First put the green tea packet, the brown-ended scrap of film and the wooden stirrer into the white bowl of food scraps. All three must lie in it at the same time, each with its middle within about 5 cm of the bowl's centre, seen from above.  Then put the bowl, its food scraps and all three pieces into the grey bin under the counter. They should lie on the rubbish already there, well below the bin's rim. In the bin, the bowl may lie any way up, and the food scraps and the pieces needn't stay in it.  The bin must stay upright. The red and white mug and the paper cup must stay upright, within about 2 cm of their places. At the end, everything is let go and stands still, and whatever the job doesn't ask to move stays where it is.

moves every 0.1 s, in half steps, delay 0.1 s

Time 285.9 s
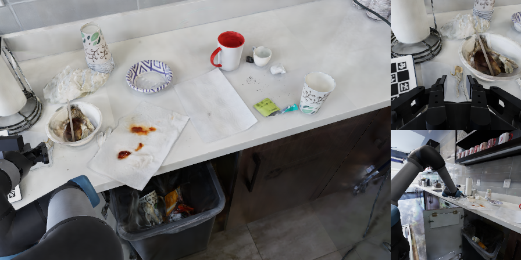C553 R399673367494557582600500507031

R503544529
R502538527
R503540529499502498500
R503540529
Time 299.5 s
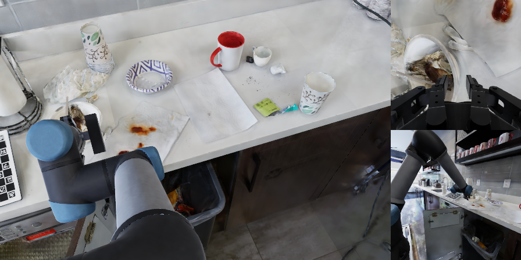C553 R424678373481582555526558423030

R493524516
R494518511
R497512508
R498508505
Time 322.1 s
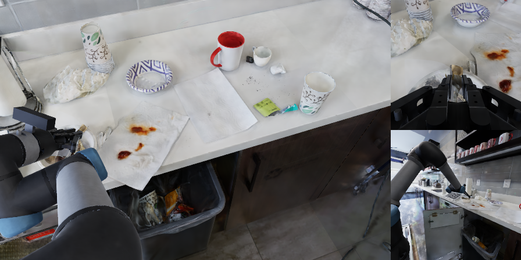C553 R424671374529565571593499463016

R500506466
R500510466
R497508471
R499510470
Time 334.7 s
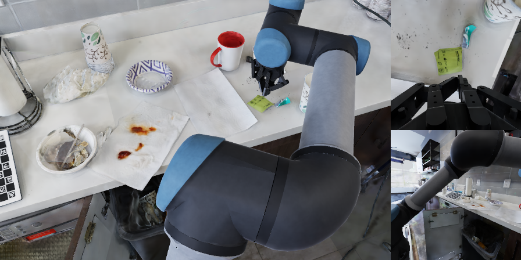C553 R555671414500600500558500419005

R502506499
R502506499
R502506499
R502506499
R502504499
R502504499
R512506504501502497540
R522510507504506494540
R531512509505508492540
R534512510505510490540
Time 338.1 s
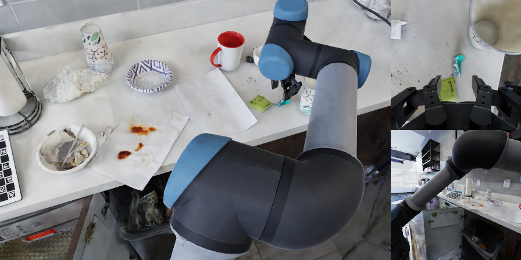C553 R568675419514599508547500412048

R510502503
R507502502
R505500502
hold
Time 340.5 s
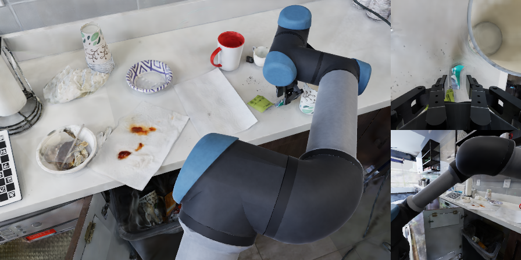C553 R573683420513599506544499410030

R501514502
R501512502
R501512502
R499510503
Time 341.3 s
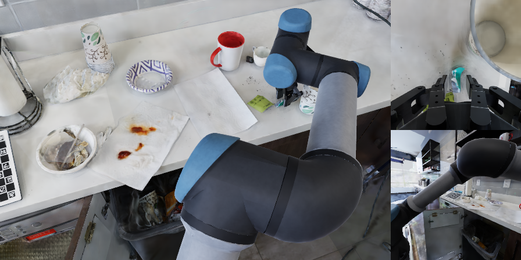C553 R573686420513599506543499410030

R498510501
R498512501
R498512501
R497510499
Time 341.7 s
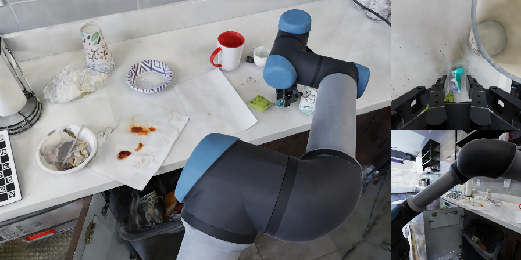C553 R573686421513599506543499410030

R497510499
R497510499
R497510499
R497510499
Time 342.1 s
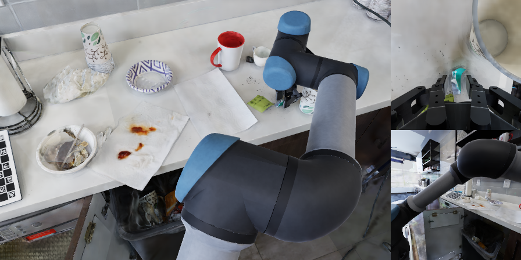C553 R573687420513599506543499410030

R498508501
R498506501
R498506501
R498504501
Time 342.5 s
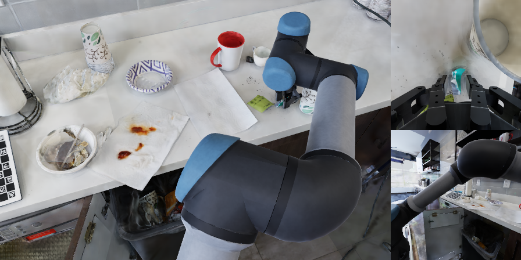C553 R573688420513599506543499410030

hold
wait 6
R499504498500500500470
R499504498500500500470
R499504498500500500470
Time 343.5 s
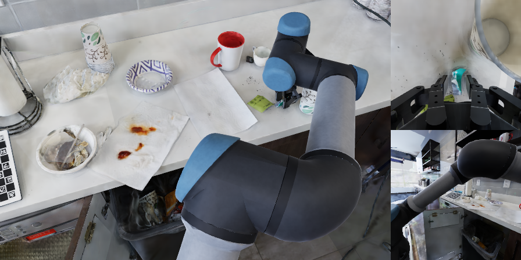C553 R573688421513599506543500410030

hold
R497500493500500500480
R497500493500500500483
R497500493498500501483
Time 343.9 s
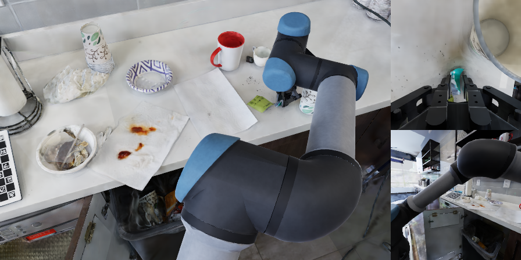C553 R573688421513599507543500410017

R497500493498500501483
R497494493
R497490493
R495484493
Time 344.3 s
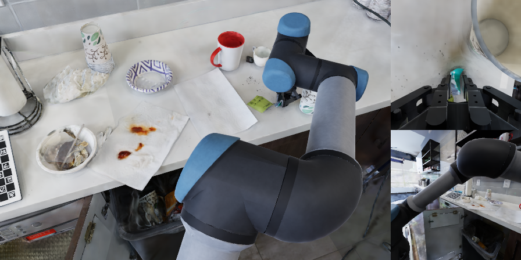C553 R573688420513599506543500410017

R496478495
R496474495
R497470497
R497470499
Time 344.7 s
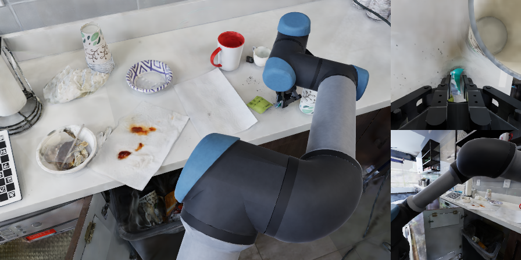C553 R572687419512599505543499410017

R498472501
R498476501
R499478503
R499480503
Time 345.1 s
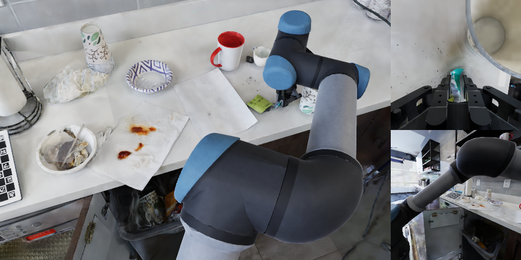C553 R572686419512599505543499410017

R499480503
R499482503
R498486501
R498490501
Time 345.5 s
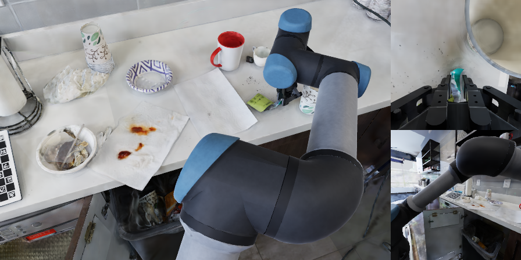C553 R572684419513599506543500410017

hold
hold
hold
R500506500
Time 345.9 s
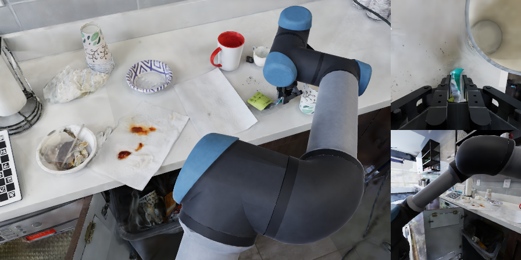C553 R572683420513599506543500410017

R502506499
R502506499
R502506499
R502504499
R502504499
R500506500
R500506500
R500504500
R500504500
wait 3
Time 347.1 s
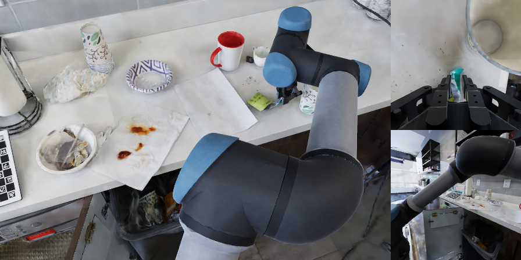C553 R572684420513599506543500410017

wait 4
R500486500
R498474501
R497464499
R496462500
R496454501
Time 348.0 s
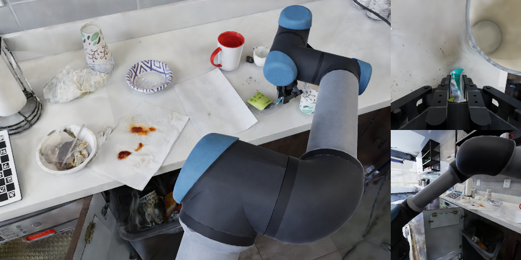C553 R572682419512599505543499410017

R494450502
R494444502
R494446502
R494444502
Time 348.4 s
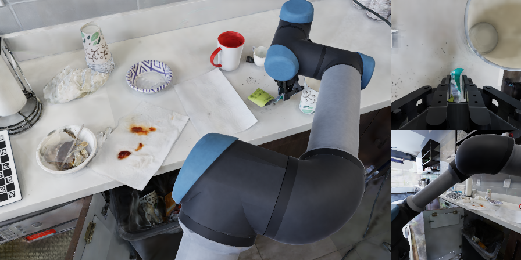C553 R572677420512599505543499410017

R494442502
R492440501
R494448500
R494460500
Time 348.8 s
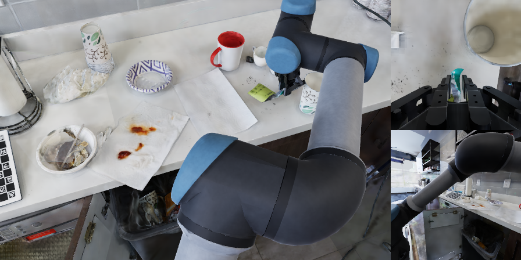C553 R571672420512599505543499410017

R496470501
R496478501
R496482501
R498486501
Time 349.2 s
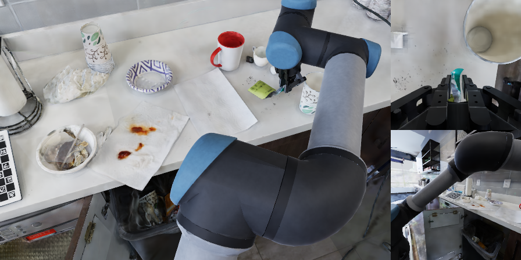C553 R571670420512599505543499410017

R498490501
R498494501
hold
hold
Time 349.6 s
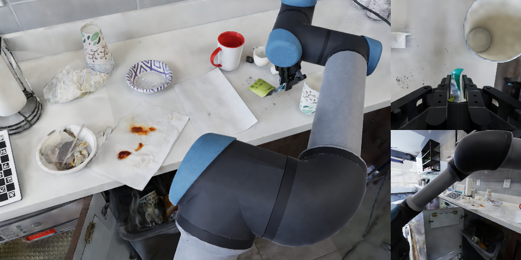C553 R571668420513599506543500410017

hold
R502504499
R502504499
R502504499
R502504499
R502504499
R502504499
R475504501
R403500504
R296494500499498498490
R174486483499498496490
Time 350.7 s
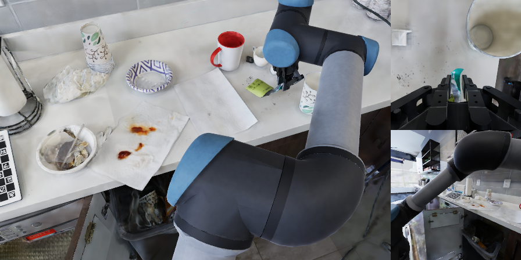C553 R565669420513599506543500410017

R210486482
R278488481
R220486454500496496490
R285488461
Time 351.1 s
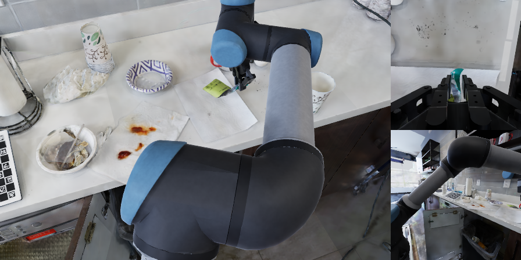C553 R531668418514599505544498410017

R189486417502496495490
R260488430502498495490
R188488383503496492490
R265490405504498494490
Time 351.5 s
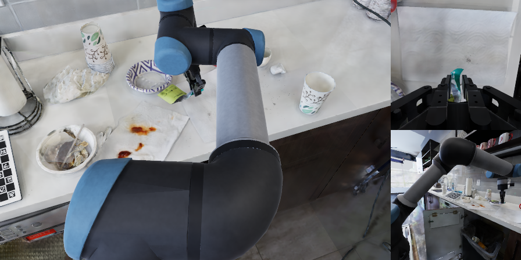C553 R495666409516598506545498411017

R212490357504496494490
R288492385505498496490
R254492342504496494490
R322494380505498496490
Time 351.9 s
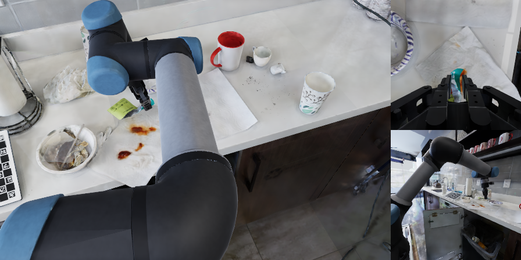C553 R462665393519598508546498411017

R307494352505496496490
R320496347507496495490
R351496365505498496490
R398498402
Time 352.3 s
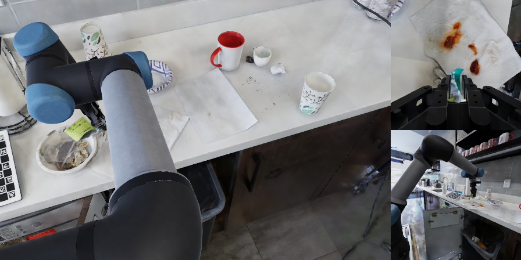C553 R438665374521597510548499412017

R444498445
R478498476
R497498497
R507498508
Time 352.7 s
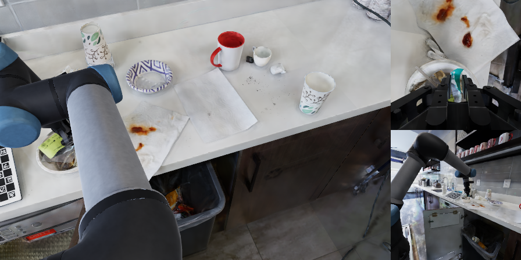C553 R429665366522597511548500412017

R511498513
R511498513
R511498511
R507500508
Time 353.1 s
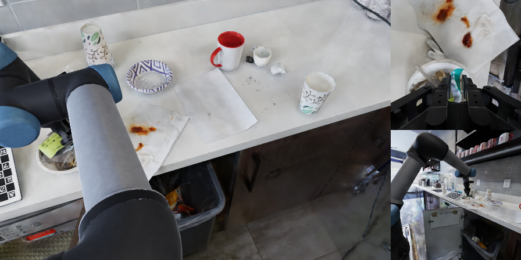C553 R430664367522597511548500412017

R504504505
R501504502
R497506499
R497504497
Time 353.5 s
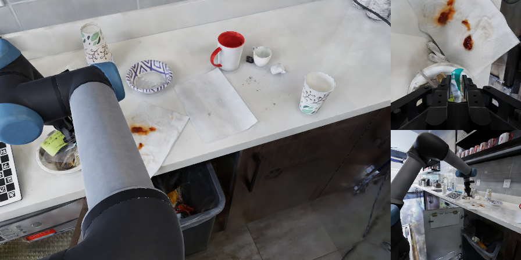C553 R431664367521597511548500412017

R497504497
R497502497
hold
hold
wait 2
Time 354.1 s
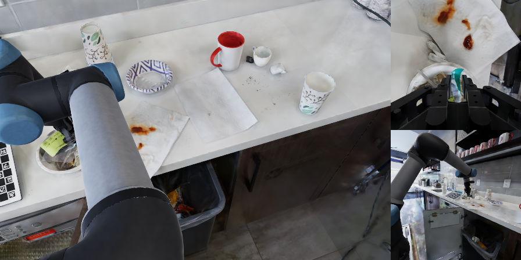C553 R431665367521597511548500412017

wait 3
R503512501
R503524501
R501528502
R501530502
R501532502
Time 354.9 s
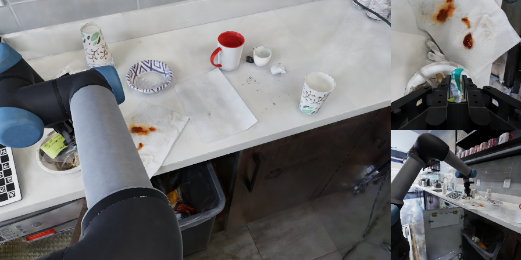C553 R431667367521597511548499412017

R501532502
R501532502
R501526502
R501518502
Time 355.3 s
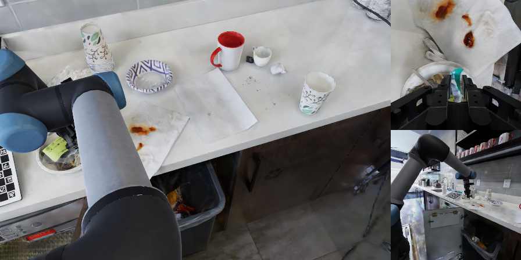C553 R430671367521597511548499412017

R501510502500500500514
R501506502500500500512
R501502502500500500512
R503502501500500500512
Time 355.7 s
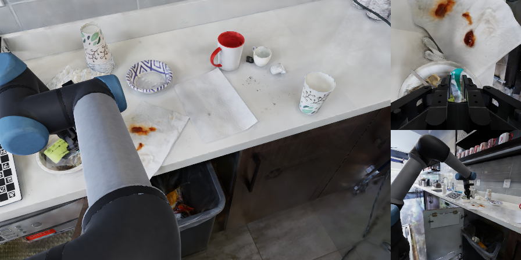C553 R430672367521597511548499412020

R503488501500500500509
R503476501
R502468499
R499458498
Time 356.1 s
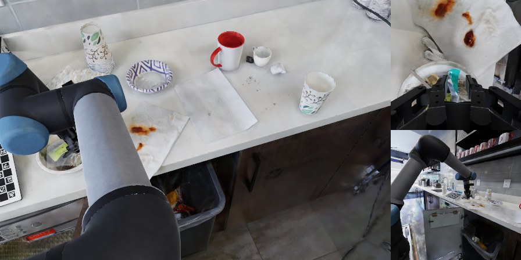C553 R431672367522597511548499412029

R499450496
R497446493
R496444491
R495442487
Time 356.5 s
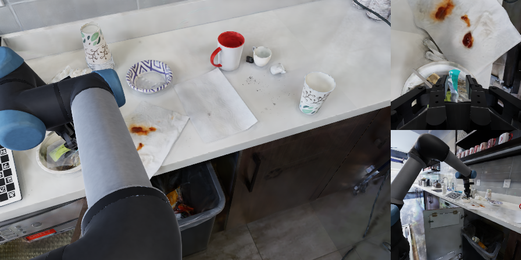C553 R431667366522597510548499412029

R495446487
R496458491
R497468493
R497476497
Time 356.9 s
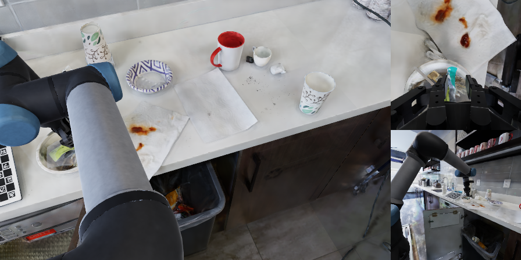C553 R430663365522597510548499412029

R497482499
R497484499
R497484499
R497486499
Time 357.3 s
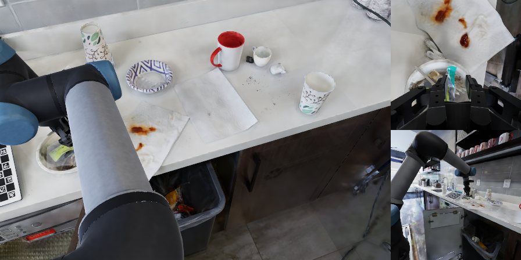C553 R430662365522597510548499412029

R500490500
R500494500
hold
hold
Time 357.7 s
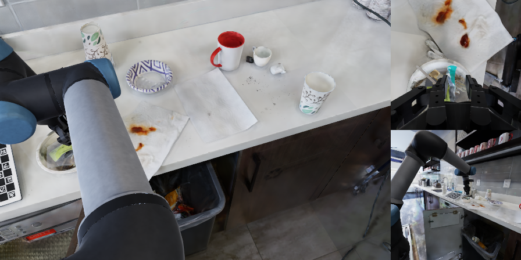C553 R430660365521597511548500412029

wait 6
R500504500503500501500
R496510500506500504500
R492518497510502509500
R487522494517504515500
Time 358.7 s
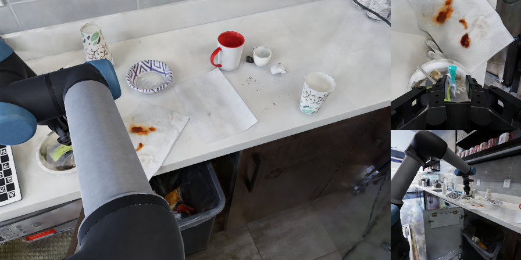C553 R430661365521597512548501412029

R482528488524506523500
R480532482530508527500
R479532474535510534500
R480530465538510537500
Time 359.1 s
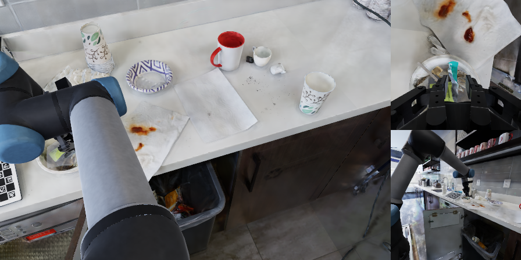C553 R428665363512597522545514412029

R482526453540510538500
R487520445541508540500
R490514435541506540500
R494506429539506539500
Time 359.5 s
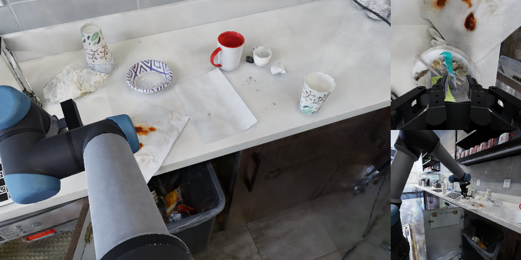C553 R425669358498593538537536414029

R498500428535504536500
R500496429531504531500
R501494437525502527500
R503494452519502521500
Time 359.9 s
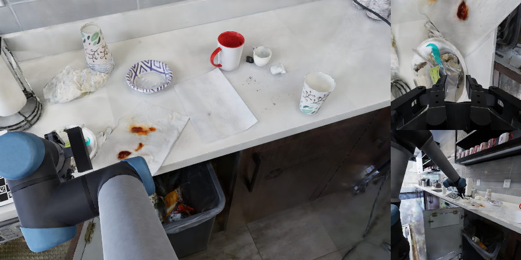C553 R425669350486585551529552420029

R500494468511500513500
R501494480507500508500
R500496489
R500496496
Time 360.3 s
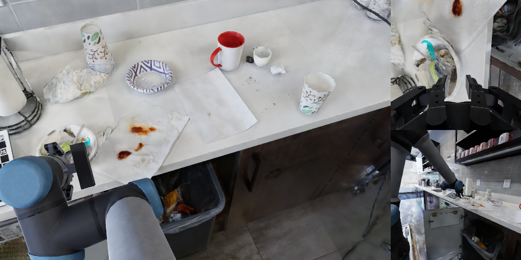C553 R425669346482582555526558423029

hold
hold
hold
hold
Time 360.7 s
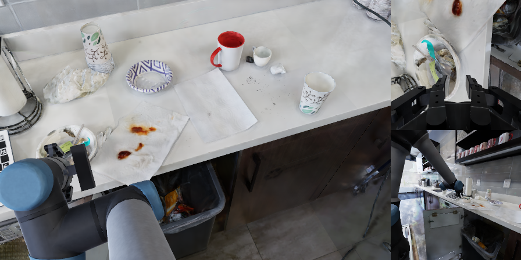C553 R425668346481581555526558423029

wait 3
R494504500500510500495
R487506501500518500495
R475508503500532500495
R467512504500542500490
R461514504499550498500
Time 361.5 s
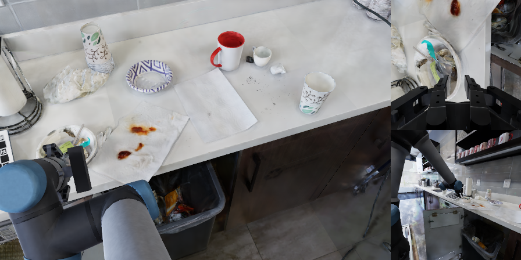C553 R424669346486581557519559421024

R457516504499554498500
R454518503499558498500
R454518503500558500504
R454518503500558500505
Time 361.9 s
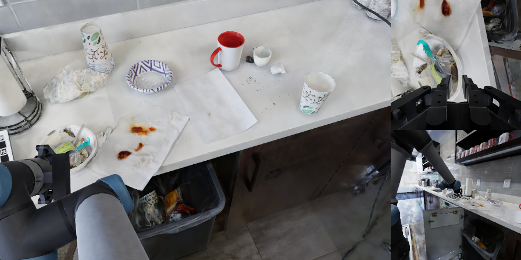C553 R418670347501581558498558419019

R457518504500558500505
R465524509500548500505
R471530513499538498500
R482528514499526498500
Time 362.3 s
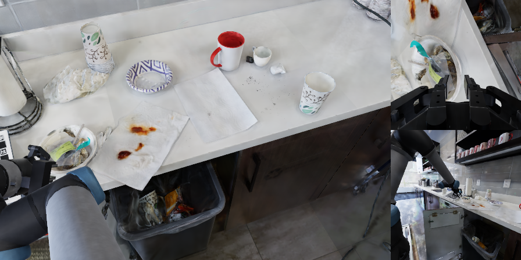C553 R414672347512581557482558421024

R489532517499516498500
R496536519499508498500
R501540523
R502534521
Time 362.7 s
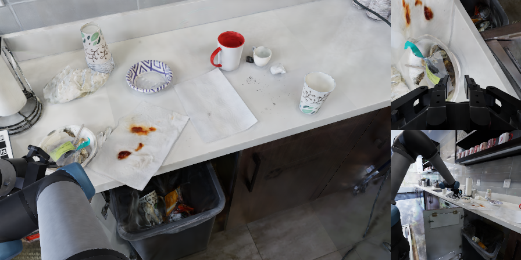C553 R413675349516582556477558422024

R504532520
R505530519
R503524514
R502518510
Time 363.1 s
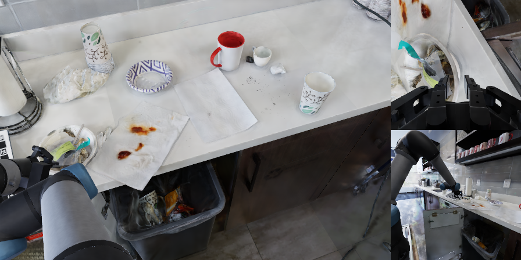C553 R414679351516581556477558422024

R501512508
R500508506
R500506504500500500476
R499506503500500500476
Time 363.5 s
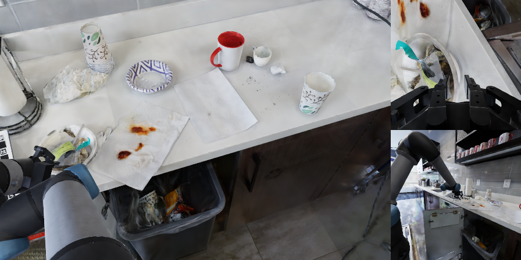C553 R414680352516581556477558422024

R501504502500500500476
hold
R500500500500500500488
R500500500500500500493
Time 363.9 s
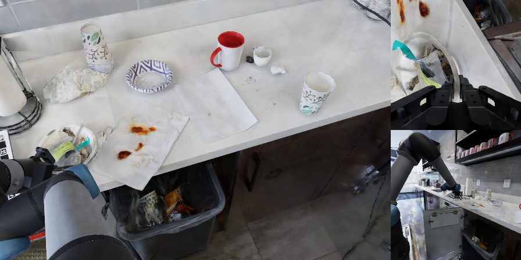C553 R414680352516581556477558422007

R499498498500500500493
R499498498500500500493
R499486498
R499474498
R499462498
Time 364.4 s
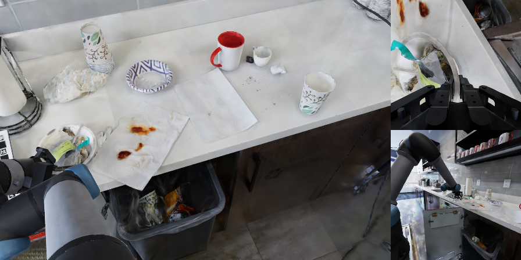C553 R414680352517582555477558422007

R500458500
R502454495
R505452492
R508450486
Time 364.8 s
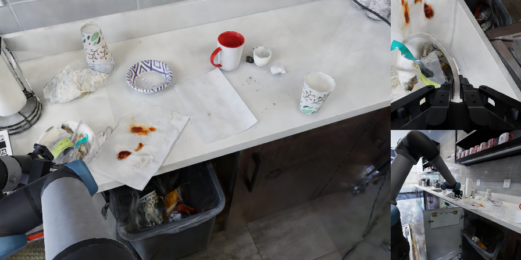C553 R414676352517582555477558422007

R509450486
R512452480
R515454477
R516456475
